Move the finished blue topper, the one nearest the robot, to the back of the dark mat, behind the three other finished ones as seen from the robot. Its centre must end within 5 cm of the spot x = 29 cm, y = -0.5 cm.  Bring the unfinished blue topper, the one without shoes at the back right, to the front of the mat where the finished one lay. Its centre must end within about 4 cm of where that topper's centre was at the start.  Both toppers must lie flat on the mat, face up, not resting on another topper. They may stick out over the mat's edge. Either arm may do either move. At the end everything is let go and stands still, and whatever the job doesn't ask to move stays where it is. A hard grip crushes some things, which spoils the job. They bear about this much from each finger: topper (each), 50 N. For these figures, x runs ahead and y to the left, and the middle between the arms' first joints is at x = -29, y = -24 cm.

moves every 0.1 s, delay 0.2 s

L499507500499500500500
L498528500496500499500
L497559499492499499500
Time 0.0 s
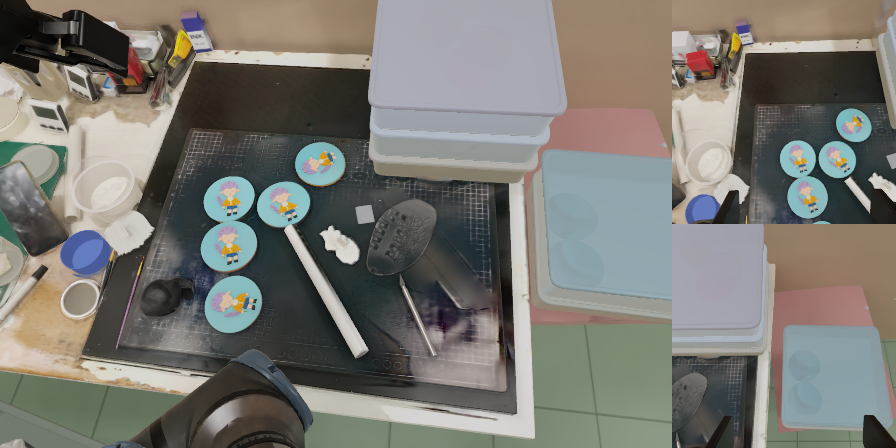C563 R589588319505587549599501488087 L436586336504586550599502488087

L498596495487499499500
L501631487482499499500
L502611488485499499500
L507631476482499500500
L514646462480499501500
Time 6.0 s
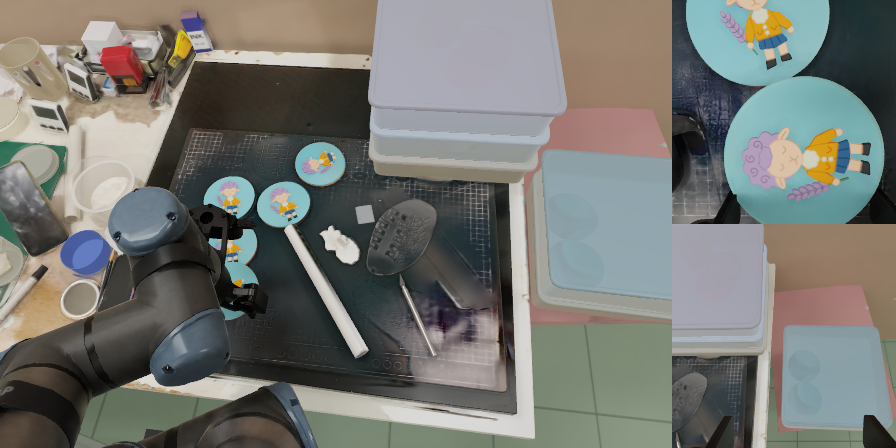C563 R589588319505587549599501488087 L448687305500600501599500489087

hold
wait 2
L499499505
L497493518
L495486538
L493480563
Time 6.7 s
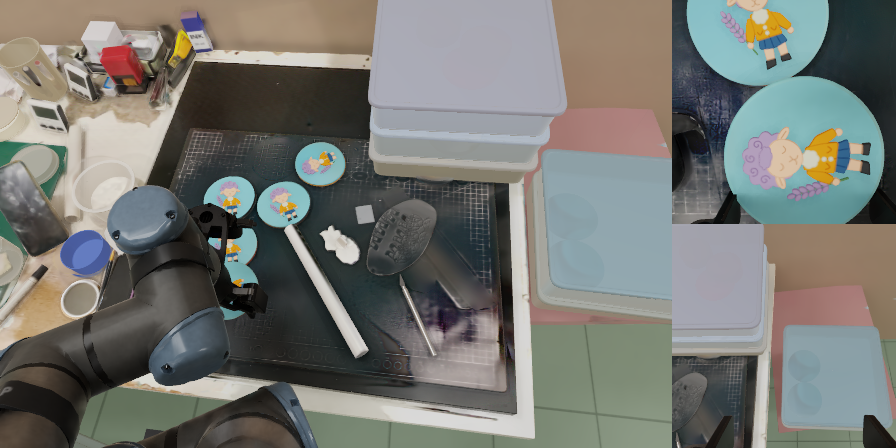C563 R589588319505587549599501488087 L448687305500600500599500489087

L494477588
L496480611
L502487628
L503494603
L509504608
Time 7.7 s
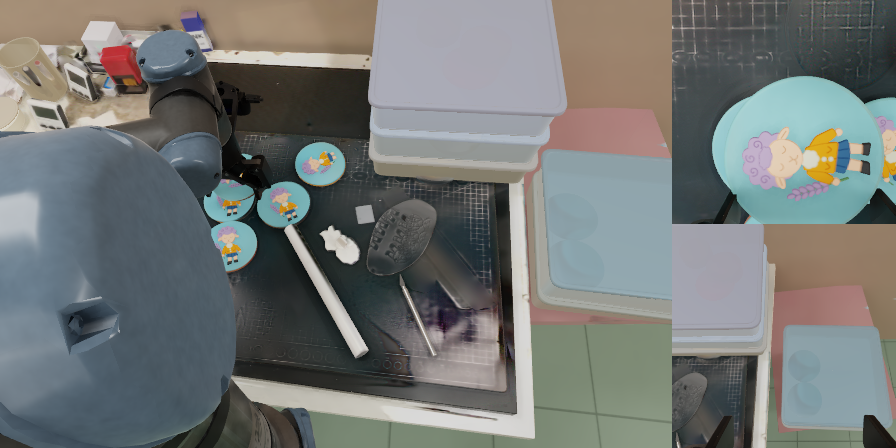C563 R589588319505587549599501488087 L448682359500600500599500489087

L517521548
L511513528
L506508514
L503504507
L501502503
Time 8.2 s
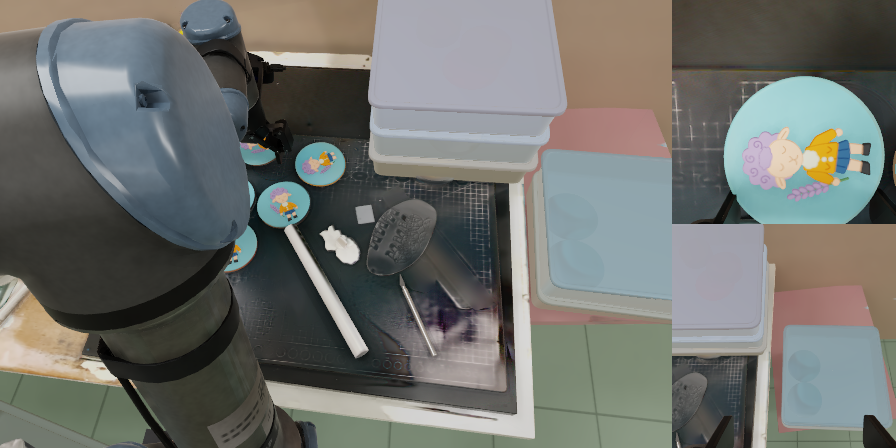C563 R589588319505587549599501488087 L454689380500600500599500489087

L501502501
hold
hold
L500505500
L500509500
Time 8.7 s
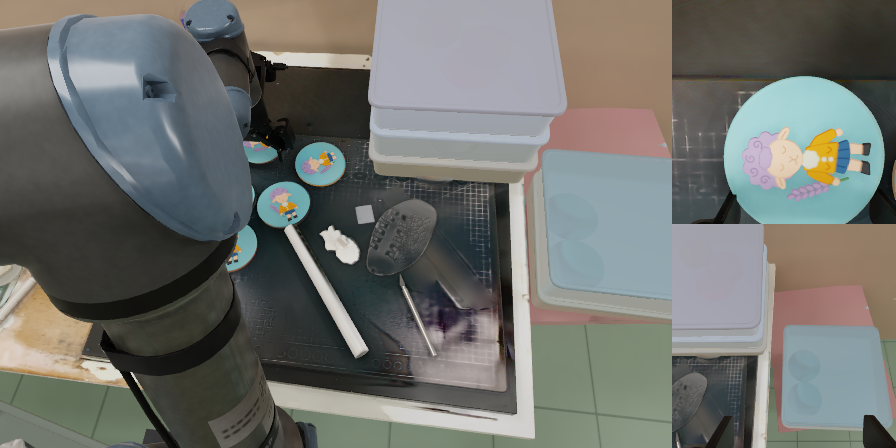C563 R589588319505587549599501488087 L455690381500600500599500489087

L500514499
L500516499
L500514498
L500512498
L500509498
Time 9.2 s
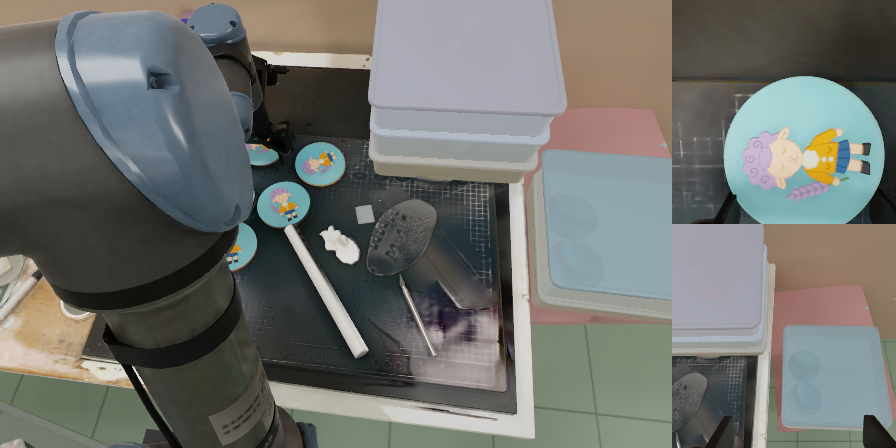C563 R589588319505587549599501488087 L455692382500600501599500489087

L500507499
L500505499
L500503499499500500514
L500502499
hold
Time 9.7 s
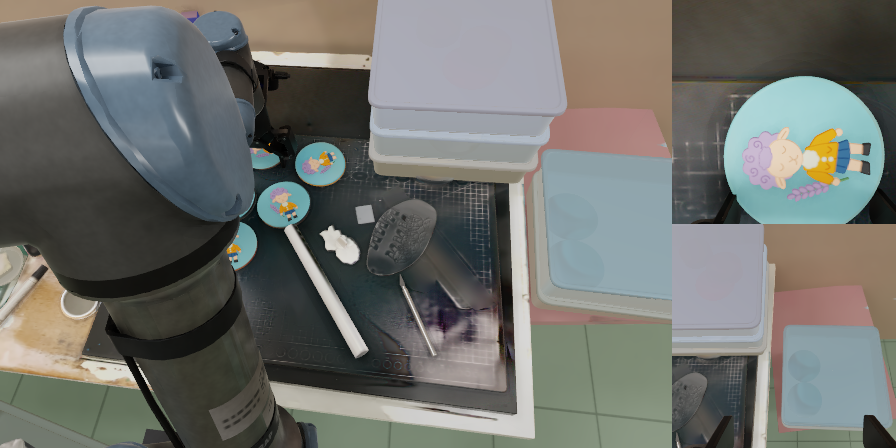C563 R589588319505587549599501488087 L455695382500600501599500489087

hold
L499499497
L499497495
L499493493
L499490492
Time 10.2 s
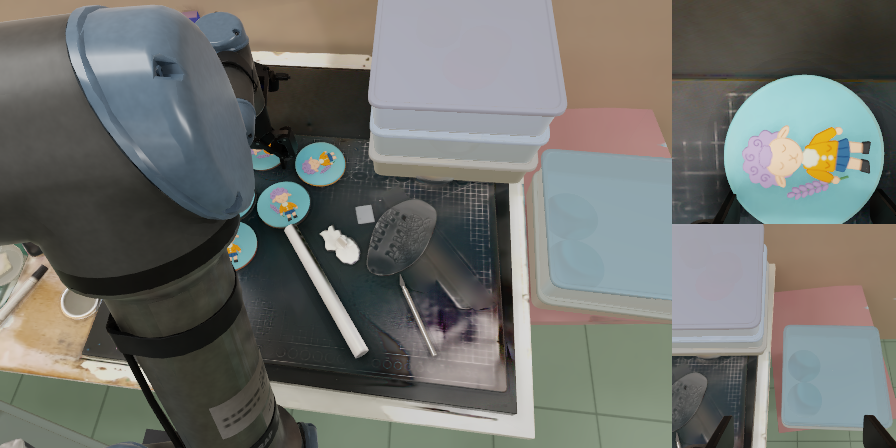C563 R589588319505587549599501488087 L455696381500600500599500489087

L498485493
L499483494
L499481495
L499480496
L499485497
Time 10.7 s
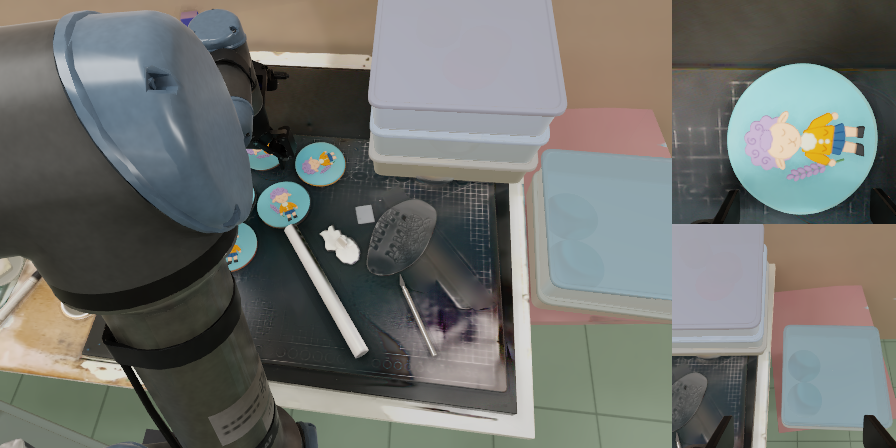C563 R589588319505587549599501488087 L455693379500600500599500489087

L499489498
L499493500
L499495501
L499497501
L499497501
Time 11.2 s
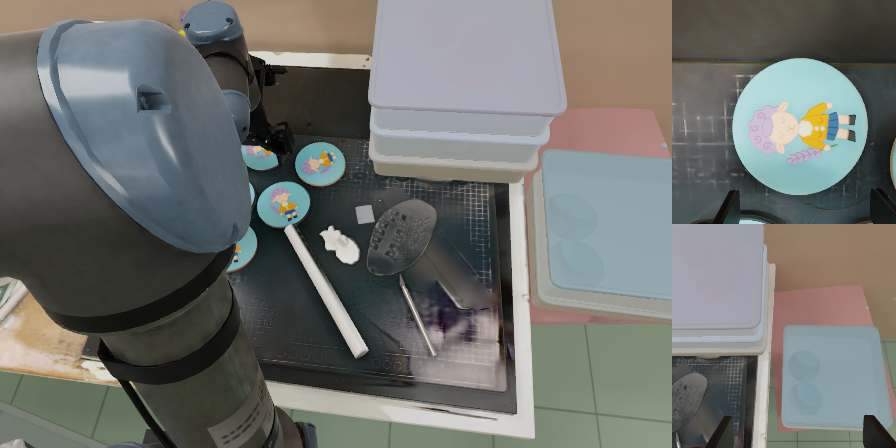C563 R589588319505587549599501488087 L455689378500600499599500489087

hold
hold
hold
hold
hold
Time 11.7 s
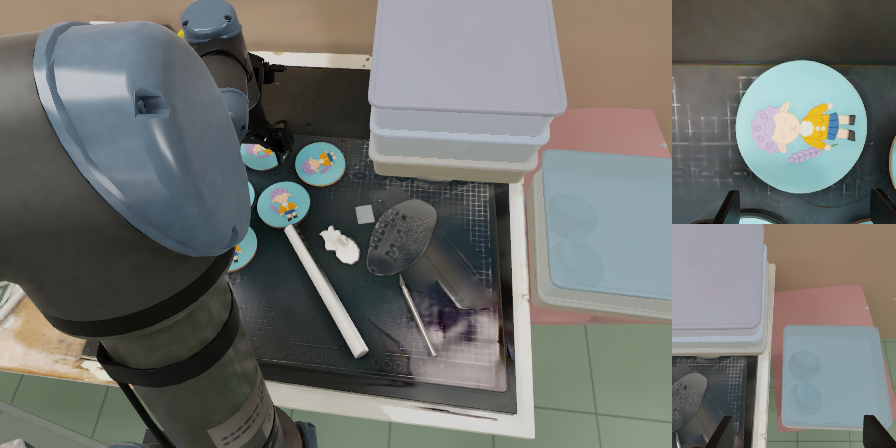C563 R589588319505587549599501488087 L455688379500600500599500489087

L518500509
L558498527
L601497541
L593498536
L594498531
L566499519
L543500511
L525501505
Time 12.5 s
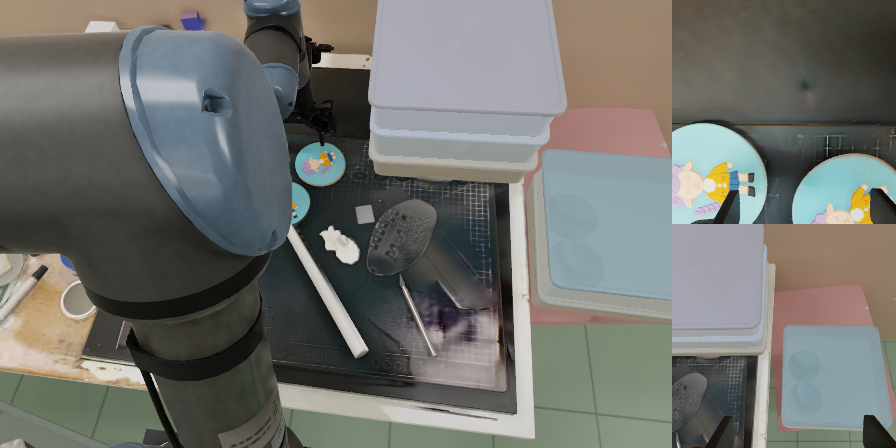C563 R589588319505587549599501488087 L477687388500600500599500489087

L513502502
L505502500
hold
L497501499
L495500499
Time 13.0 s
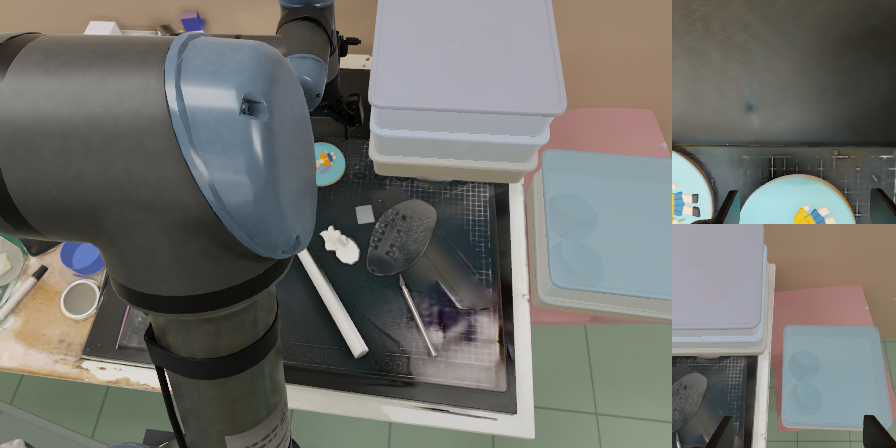C563 R589588319505587549599501488087 L486687391500600500599500489087

L495500499
L496500499
L497499500
L499498500
hold
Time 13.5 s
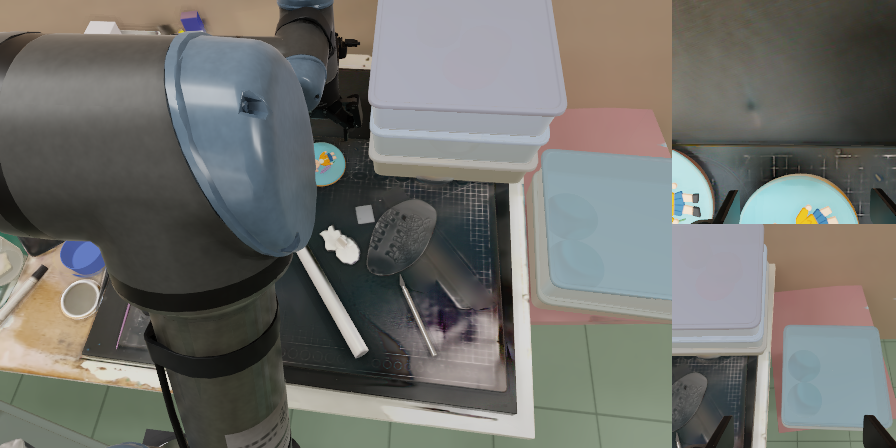C563 R589588319505587549599501488087 L485687390500600499599500489087

hold
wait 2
L500506501
L500511501
L499516501
L498520500
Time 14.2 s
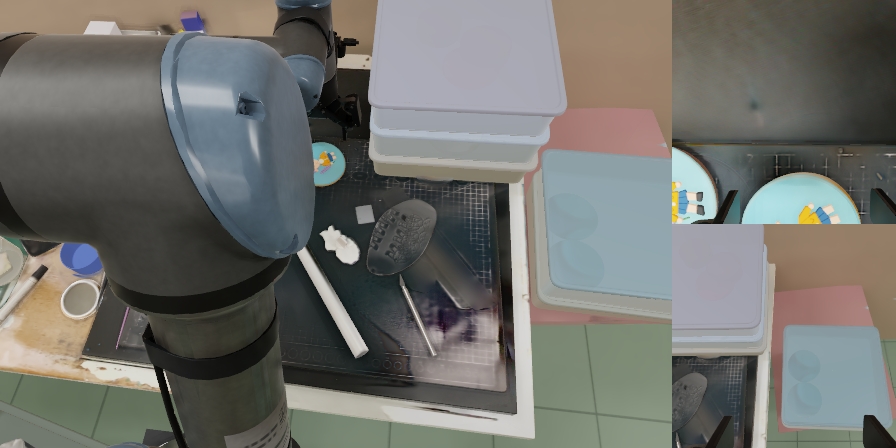C563 R589588319505587549599501488087 L485687390500600500599500489087

L498522500
L498523500
L498520498
L499517497
L498513493
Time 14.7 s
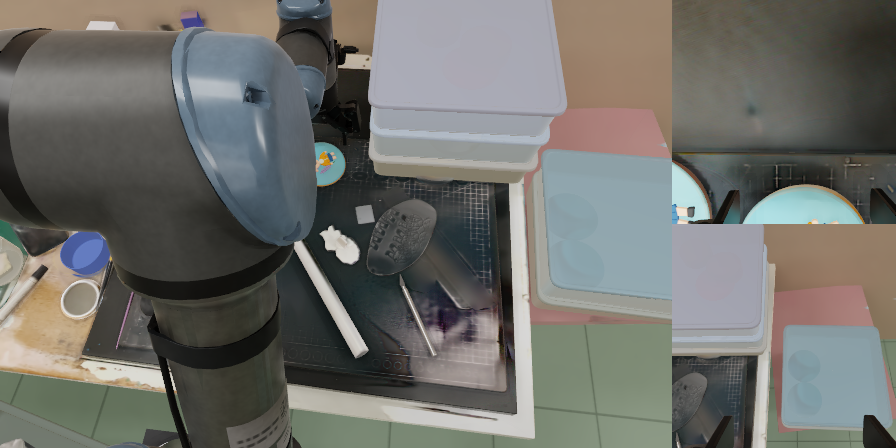C563 R589588319505587549599501488087 L485692391500600500599500489087

L498509489
L498507487
L498504487
L498502490
L498501493
